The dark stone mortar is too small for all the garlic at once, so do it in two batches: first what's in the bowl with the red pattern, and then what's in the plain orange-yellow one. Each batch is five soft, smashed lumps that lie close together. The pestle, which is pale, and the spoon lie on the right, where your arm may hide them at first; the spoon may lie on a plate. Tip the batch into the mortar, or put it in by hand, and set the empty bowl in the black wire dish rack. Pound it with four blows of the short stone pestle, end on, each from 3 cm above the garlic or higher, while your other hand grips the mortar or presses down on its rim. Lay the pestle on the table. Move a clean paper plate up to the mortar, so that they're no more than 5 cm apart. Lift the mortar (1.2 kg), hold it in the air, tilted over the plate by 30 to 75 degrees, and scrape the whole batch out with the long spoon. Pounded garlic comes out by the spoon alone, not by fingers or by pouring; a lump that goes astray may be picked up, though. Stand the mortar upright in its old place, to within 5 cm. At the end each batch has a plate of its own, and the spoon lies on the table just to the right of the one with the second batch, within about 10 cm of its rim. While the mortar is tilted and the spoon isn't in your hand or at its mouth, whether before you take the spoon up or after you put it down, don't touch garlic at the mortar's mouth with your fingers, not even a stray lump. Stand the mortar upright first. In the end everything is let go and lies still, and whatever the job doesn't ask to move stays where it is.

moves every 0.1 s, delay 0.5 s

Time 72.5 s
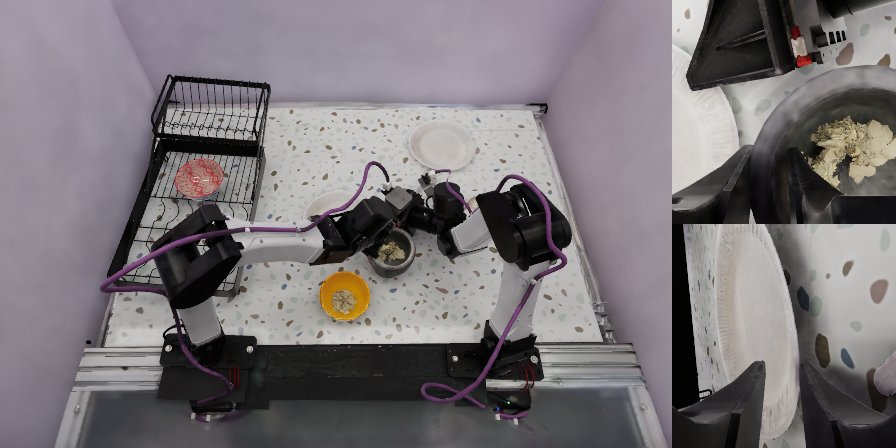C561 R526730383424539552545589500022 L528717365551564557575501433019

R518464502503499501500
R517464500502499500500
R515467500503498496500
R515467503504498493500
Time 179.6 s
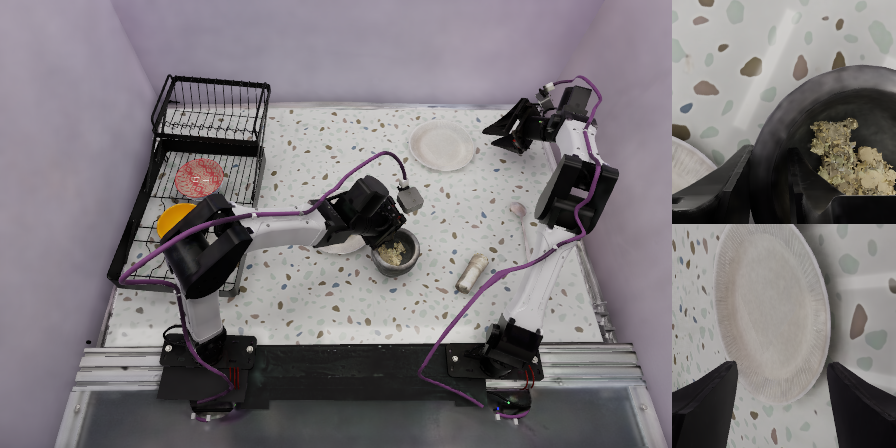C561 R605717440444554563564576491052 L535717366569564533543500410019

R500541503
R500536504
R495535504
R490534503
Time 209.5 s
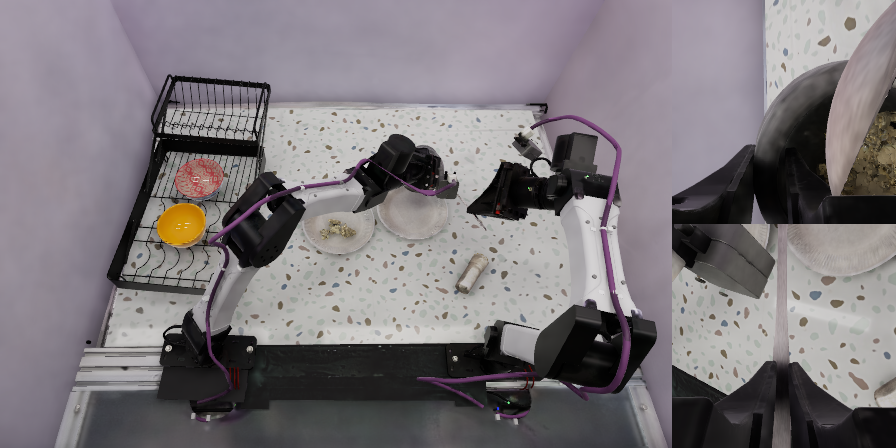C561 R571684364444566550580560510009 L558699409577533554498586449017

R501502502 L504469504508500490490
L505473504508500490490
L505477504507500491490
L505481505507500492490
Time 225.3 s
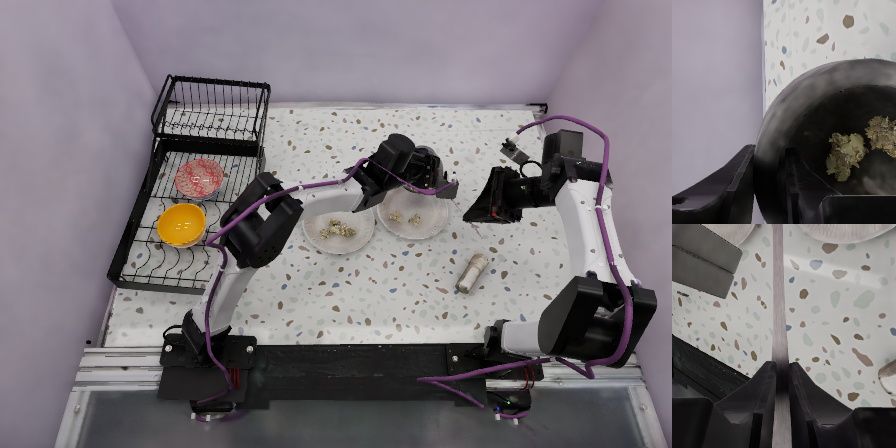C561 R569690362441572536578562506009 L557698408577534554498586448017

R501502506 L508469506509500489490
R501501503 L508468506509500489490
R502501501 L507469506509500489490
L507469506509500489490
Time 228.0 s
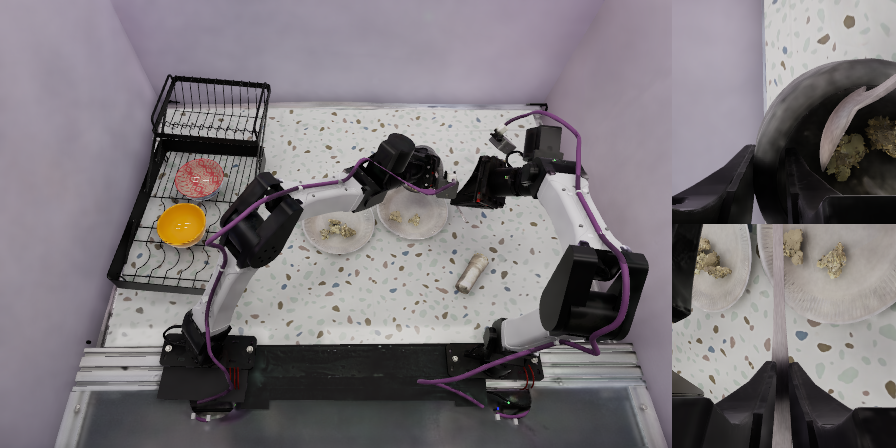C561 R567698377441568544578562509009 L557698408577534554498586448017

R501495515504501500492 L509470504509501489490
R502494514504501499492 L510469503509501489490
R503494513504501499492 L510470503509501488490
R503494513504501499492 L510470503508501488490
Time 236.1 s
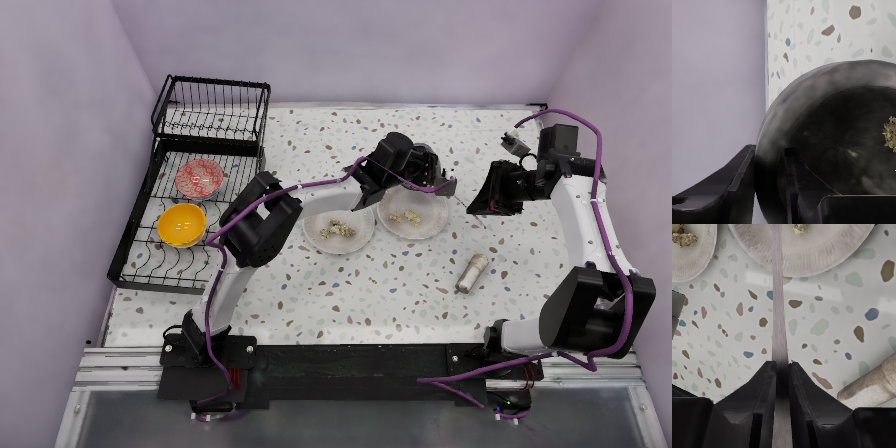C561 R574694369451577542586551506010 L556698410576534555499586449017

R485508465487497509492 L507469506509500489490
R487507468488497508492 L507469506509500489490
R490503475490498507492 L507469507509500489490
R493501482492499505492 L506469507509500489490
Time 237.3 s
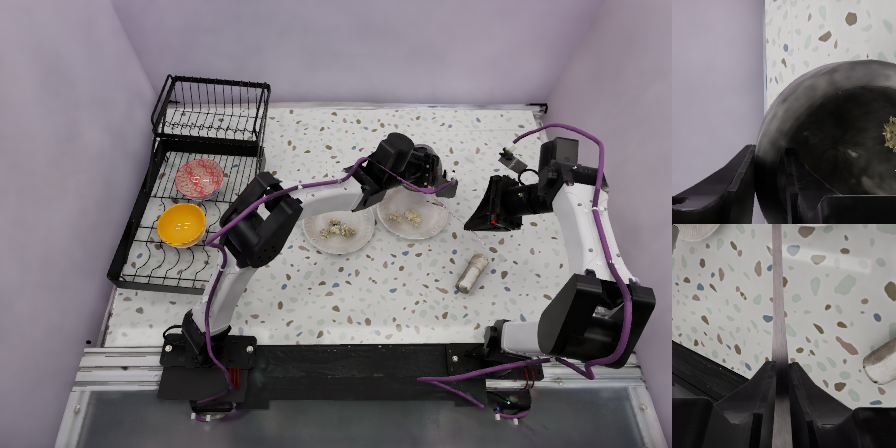C561 R571695359444576533581558502010 L557698409577534554498586448017

L507469506509499489490
R501500502 L507469506509499489490
R501500502 L506469507509499489490
R501500502 L506469507509500489490
R502500502 L507469506509500489490
R502500502 L507469506509500489490
R501500502 L507469506509500489490
L507469506509500489490
L507469506509500489490
R501500502 L508469506509500489490
L507469506509500489490
L507469506509500489490
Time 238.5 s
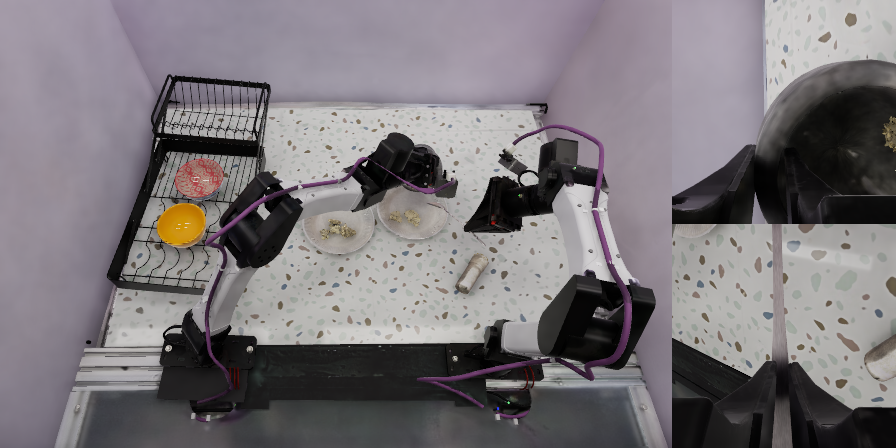C561 R571695359444577532581558502009 L557698409577534554498586448017

L507469506509500489490
L507469506509500489490
L507469506509500489490
R501495500502501501492 L507468506509500489490
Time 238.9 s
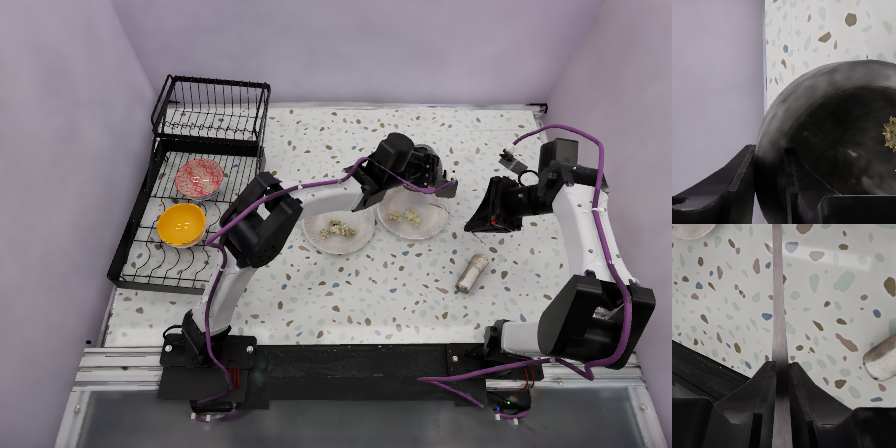C561 R571695359445577533582558502009 L557698409577534554498586448017

R501491501505502502492 L507467506509500489490
R501483503509504503492 L507464506509500489490
R500477504512505505492 L507462506509500489490
R498477504513505506492 L507461506509500489490
R494484506509503506492 L507459506509500489490
R491491508505501505492 L507458506509500489490
R491496509503501505492 L507457506509500489490
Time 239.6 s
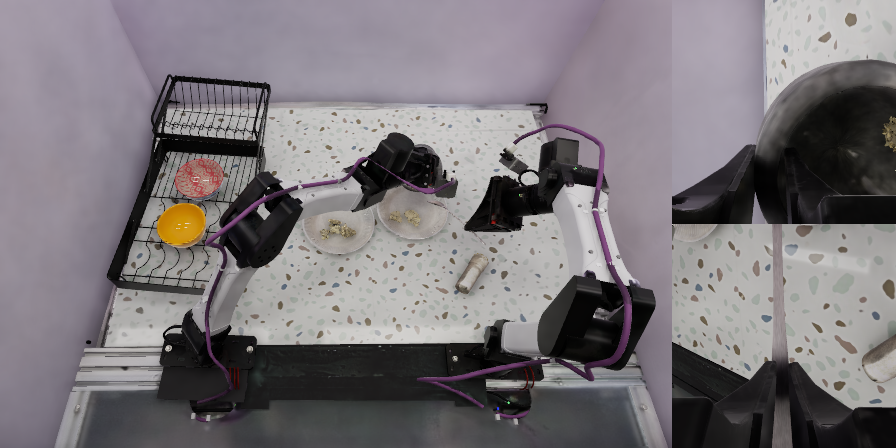C561 R572695359445576534582558502009 L557698409577534554498586448017

R491497509502500504492 L507456506509500489490
R490498509502500504492 L507455506509500489490
R489498508502499504492 L507454506509500489490
R491499508501499503492 L507453506509500489490
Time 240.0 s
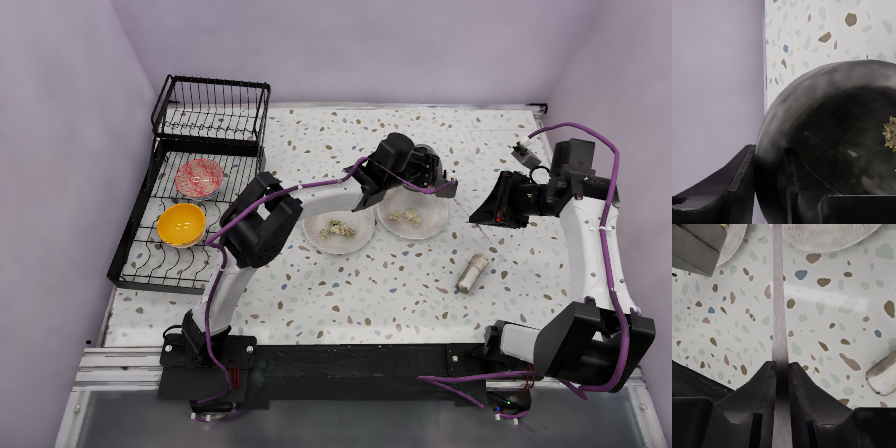C561 R572688361447571546581558505009 L557698409577534554498586448017

R493500505501499503492 L507453506509499489490
R494501503 L508452506510500488490
R496502502 L508451507510500488490
R496502501 L508451507510500488490
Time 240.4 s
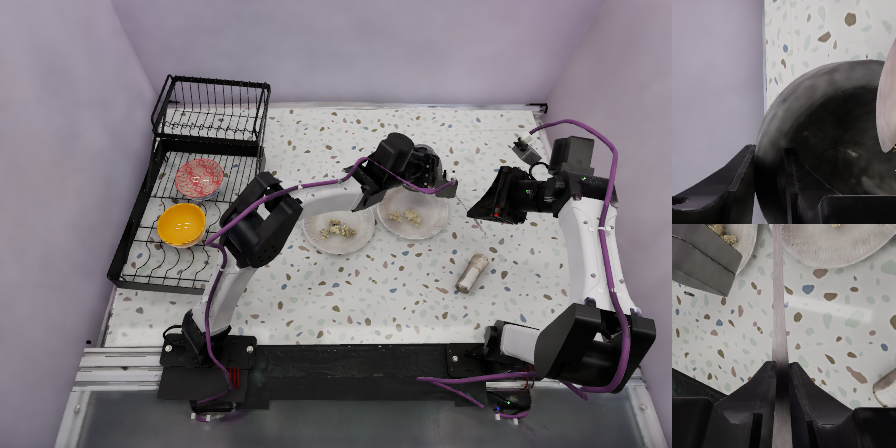C561 R571687363446569549580559505009 L557698409577534554498586448017

R496502501 L508451507510500488490
R495502500 L508454506510500488490
R496502500 L506459505509500489490
R496502499 L505467504508500490490
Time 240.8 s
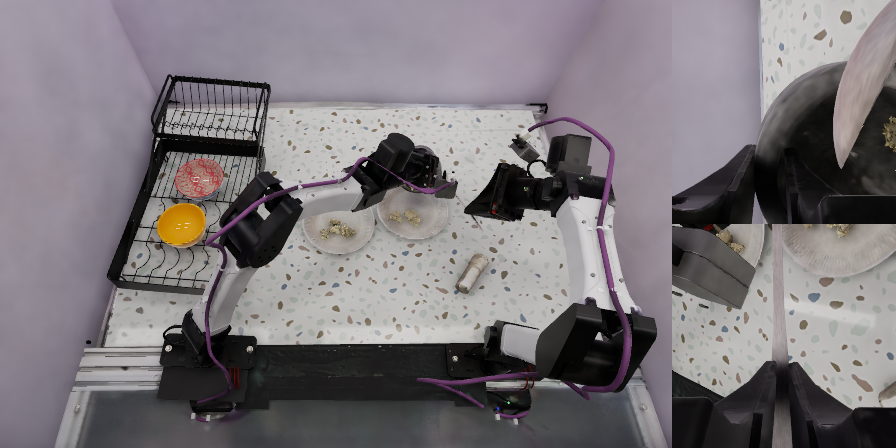C561 R570686365446568550580560505009 L556699409577535554497585448017

R498501500 L505475504507500491490
L505482504506500492490
L506486504506500493490
L505486504506500493490
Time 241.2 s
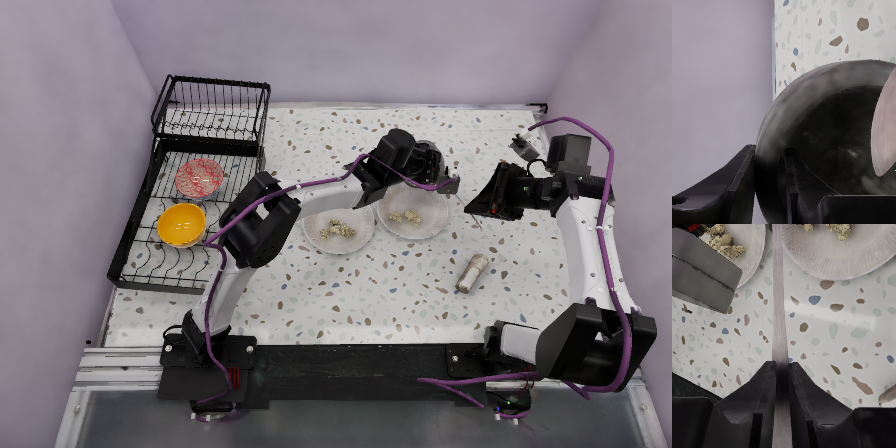C561 R570687365445567550579561505009 L557693410578532554500587450017

L505485505506500493490
L505485505506500493490
R500499502 L506485504506500493490
R499498504501501499492 L506485504506500493490
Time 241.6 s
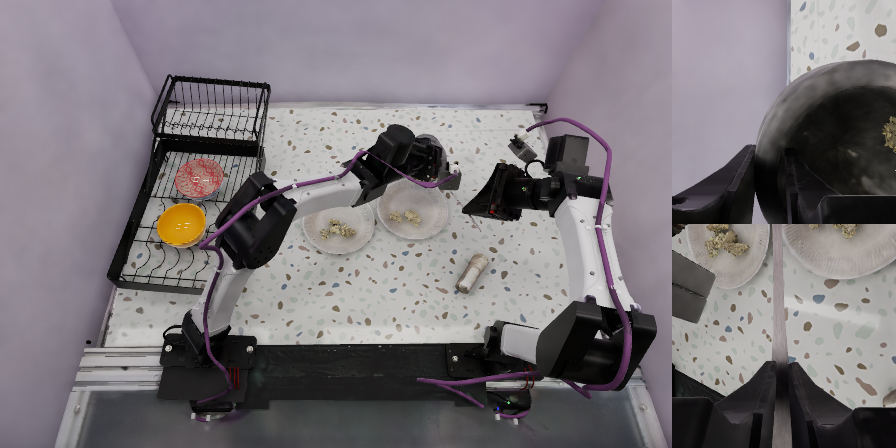C561 R569687365444567550579562506009 L557690409578530555501587451017

R498496509503501498492 L505485505506500493490
R498493514504501496492 L505485505506500493490
R500496520503501496492 L505485505506500492490
R502498525502502495492 L506484504506500492490
R504498530502503495492 L505484504506500492490
R504496532503503495492 L506484504506500492490
R505495531503503495492 L505484505506499492490
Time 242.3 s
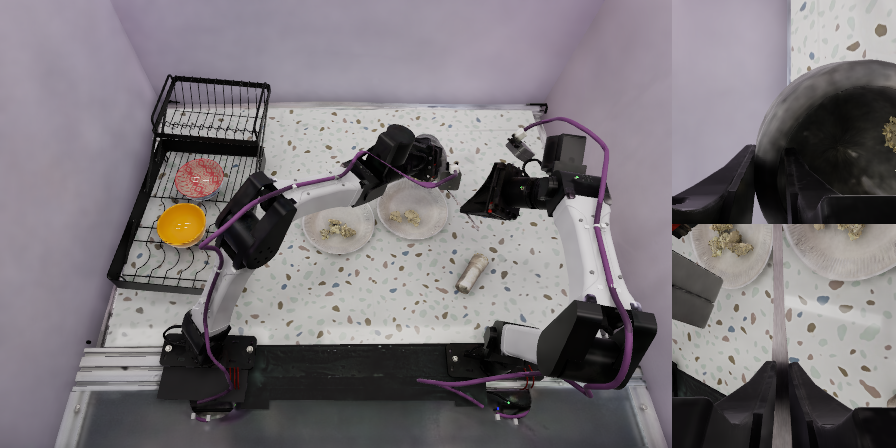C561 R568687366443566549578562507009 L557690409578530555501587451017

R505496530501502495492 L505484505506499492490
R506497528500502495492 L505484505506500492490
R506498526499501494492 L505484505506500492490
R506501521497500494492 L505483504506500492490
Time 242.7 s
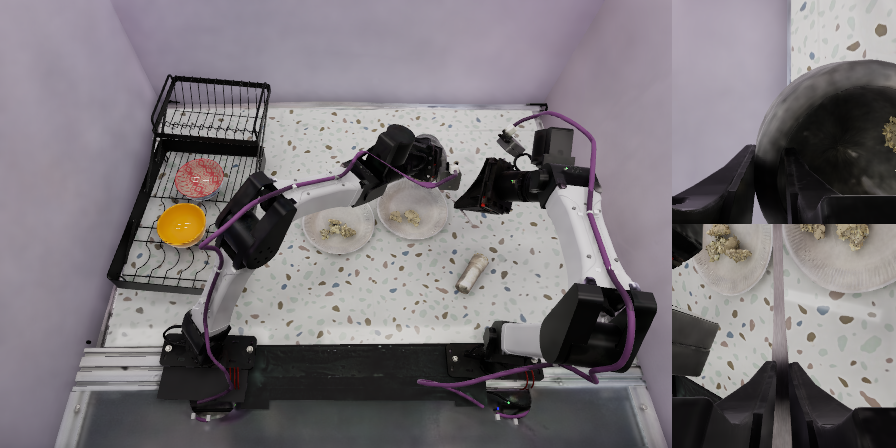C561 R566689370443568546578562506009 L557690409578530555501587451017

R507502517496499494492 L506483504506500492490
R507505510494497493492 L506483504506500492490
R508507504492495492492 L506483504506500492490
R508508497491493492492 L506482504506500492490
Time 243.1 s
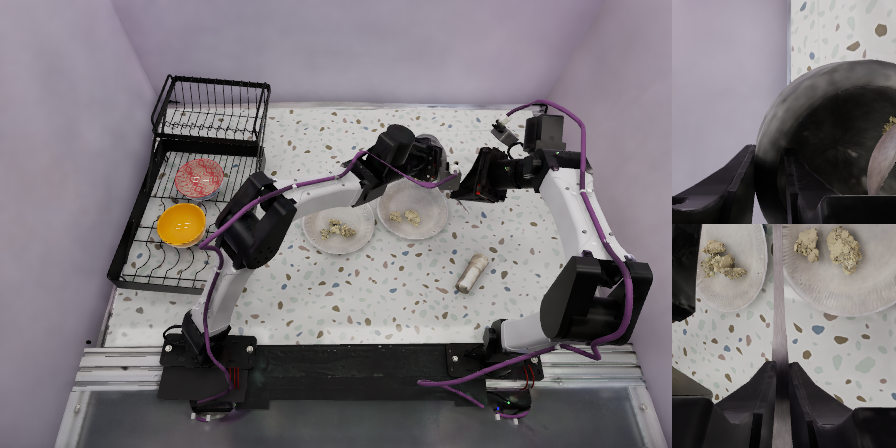C561 R566692378444570544579561505009 L557690409578530555501587451017

R508507493491492492492 L505481504506500492490
R508507488491492492492 L505477504506500491490
R507507484491492493492 L505473504507500491490
R506506480492493493492 L505470504508500490490
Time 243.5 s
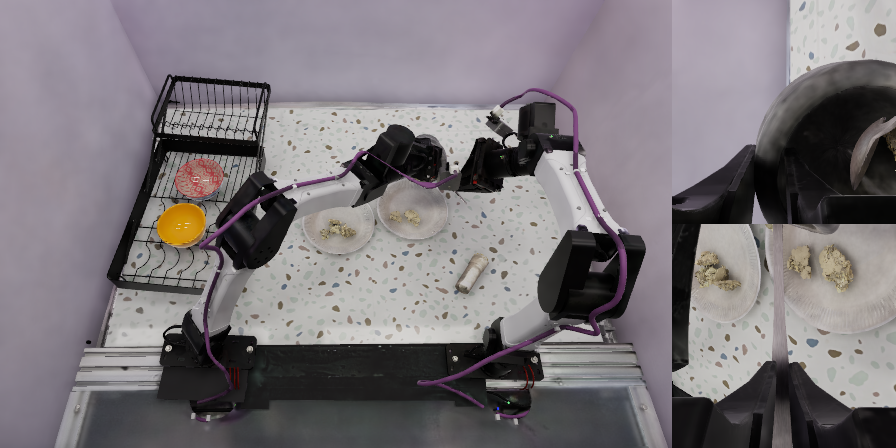C561 R566693383444573540580560503009 L557691410578530555501587451017

R505506477492495494492 L506469505508500489490
R504505476494497494492 L506468505509499489490
R503505475494498494492 L506467505509499489490
R502505471494498495492 L506467506509500489490
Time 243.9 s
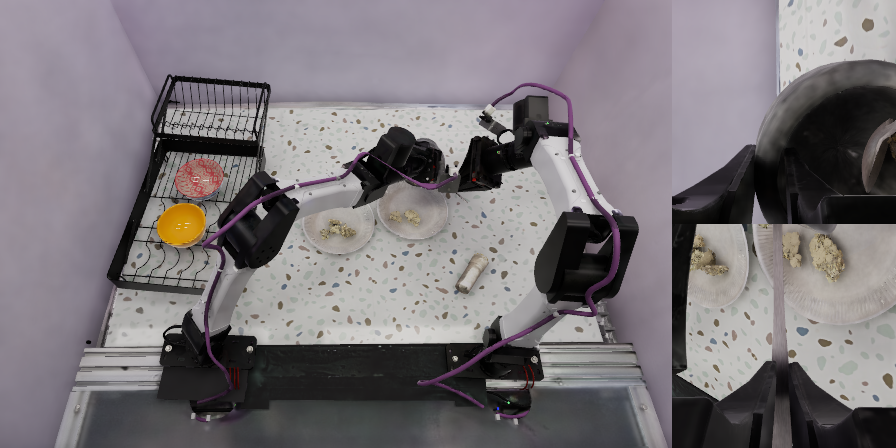C561 R566696383444577531581558505009 L557694409577533554499586450017

R502504469495499495492 L506466506509500488490
R503503469496499495492 L507464506509500488490
R503503470496500495492 L507464506510500488490
R504502471497500495492 L507464507510499488490
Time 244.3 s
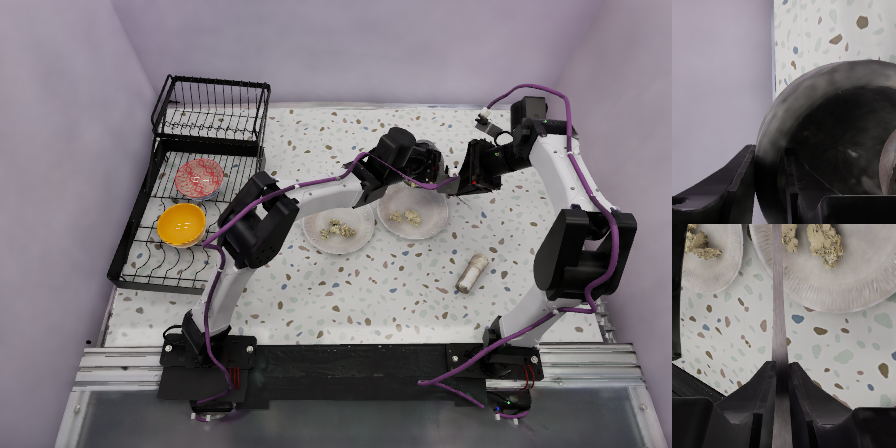C561 R566697381443578527582557507009 L557694409577534554498586449017

R504501471497501495492 L507464507510499488490
R505499470497501496492 L506464507510499488490
R506497470497502496492 L506464508510499488490
R510492471499503497492 L506464507510499488490
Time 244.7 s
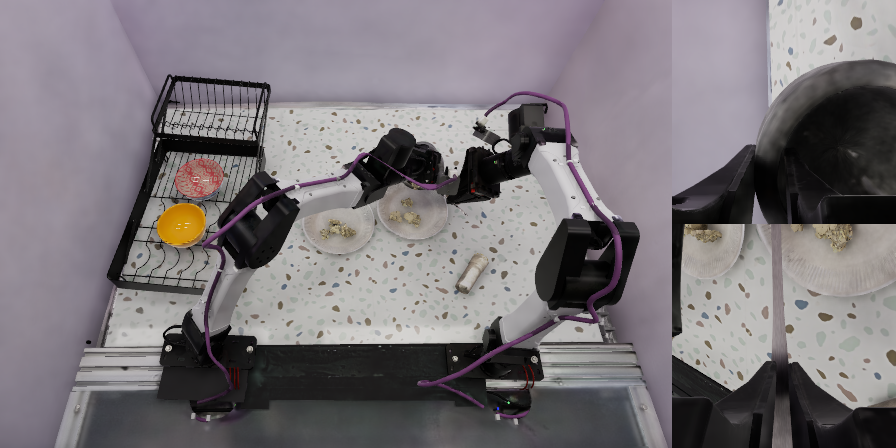C561 R564697376443578525582557508010 L557695408577535553497585448017

R515487471502505497492 L506464507510500488490
R522482471504508498492 L507464507510500488490
R527479470505510499492 L507464507510500488490
R520485477503507499492 L507464507510500488490
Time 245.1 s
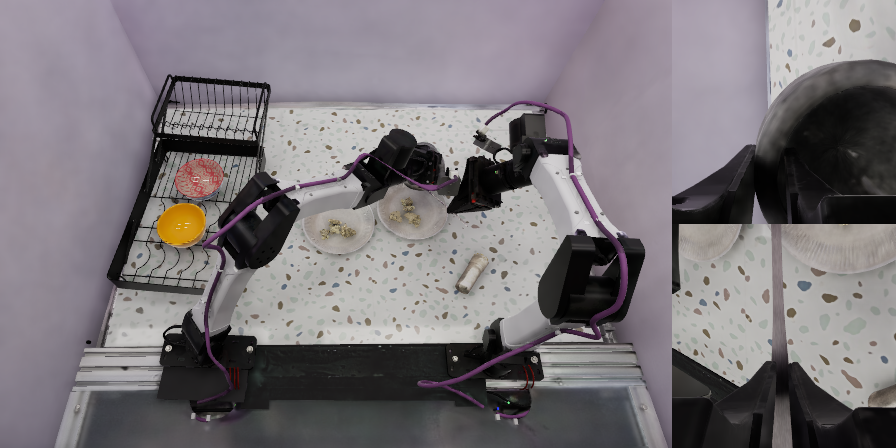C561 R564697370444579525582556508010 L557695408577535553497585448017

R510492483 L507465507510500488490
R502499488 L507464507510500488490
R501502490497499500492 L507465507510500488490
R501502491497499500492 L507465506510500488490
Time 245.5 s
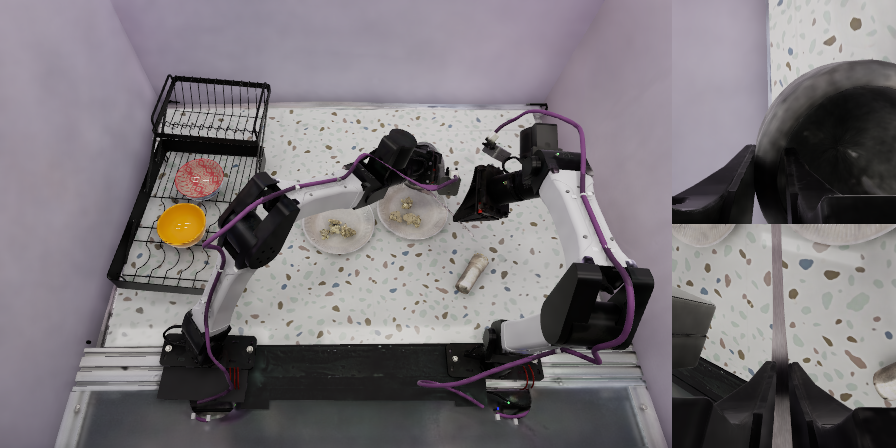C561 R567693363446578531583556506010 L557695408577535553497585448017

R501502491497499499492 L507465507510500488490
R501502492 L507465507510500488490
R501501494 L507465506510500488490
R501500497 L507465506510500488490
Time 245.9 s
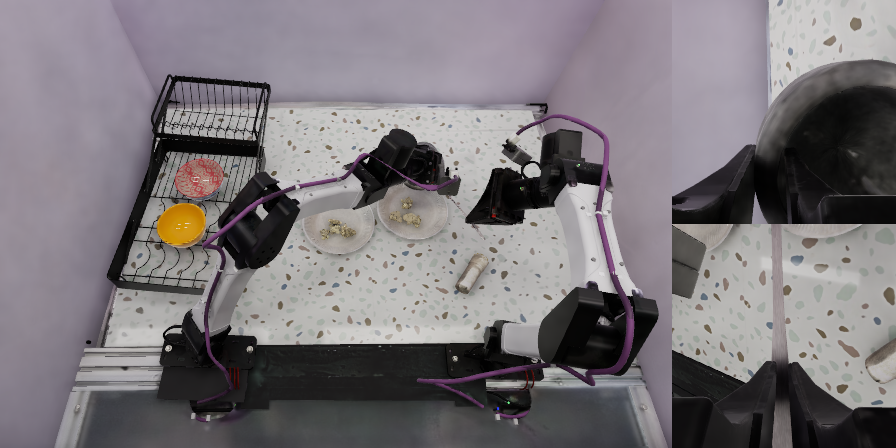C561 R571690361448577537583555503009 L557695408577535553497585448017

L507465506509500488490
L507465507510500488490
L507466506509500488490
L507465506509500488490
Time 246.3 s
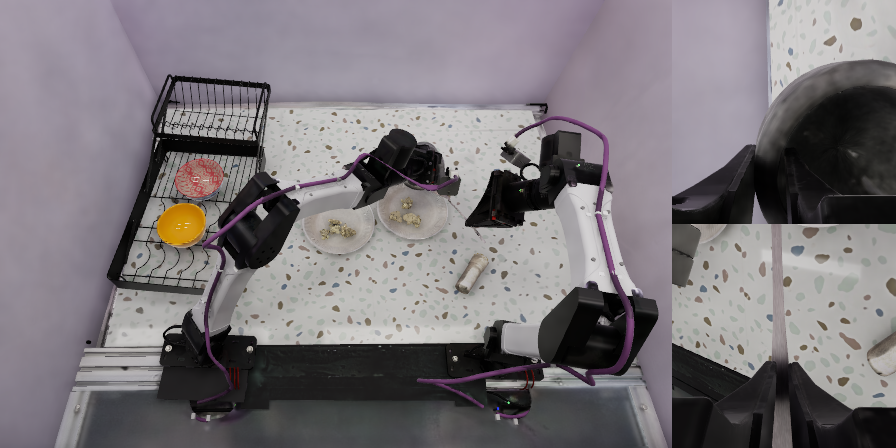C561 R571690359447578535583555503009 L557695408577535553498585448017

L507465506509500488490
L507466506509500488490
L507466506509500488490
L507466506509500488490
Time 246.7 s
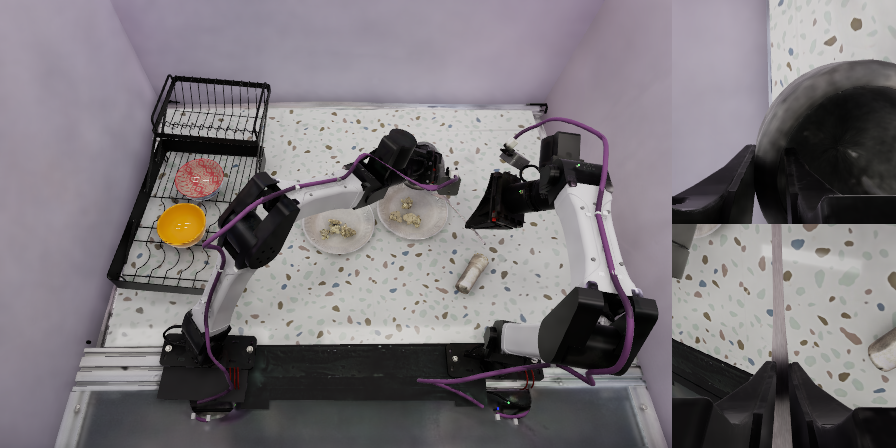C561 R570691358447578534583555503009 L557695408577535553498586448017

L507466506509500489490
L508466506509500488490
L508466506509500489490
L508466506509500489490
L508466506509500489490
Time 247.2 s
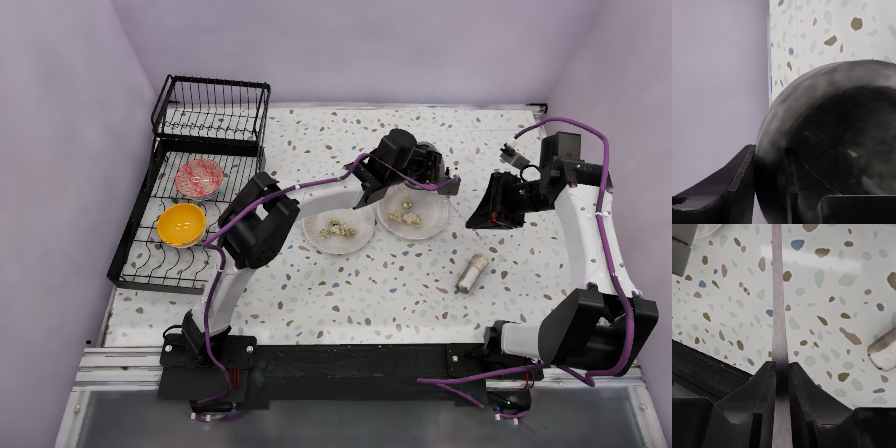C561 R571690358448578534584555503009 L557695408577535554498586448017

R502496500500500501492 L508466505509500489490
R504492499500499502492 L508466506509500489490
R510483496499498505492 L508466506509500489490
R515473494499497507492 L508466506509500489490
R519470494501496508492 L506465501509499489490
R519473491503496508492 L505464497508498489490
R518484492506497506492 L501460485506496489490
